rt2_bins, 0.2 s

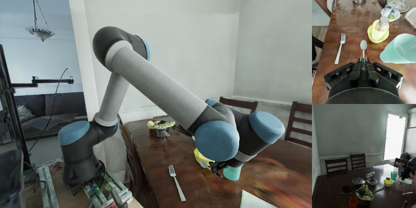R 492 329 100, -44 28 -85, 54 84 0, 9. Camera 602 -158 475, -63 74 -21, 77 64 -4

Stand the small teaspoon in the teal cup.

0 128 128 153 112 104 129 254
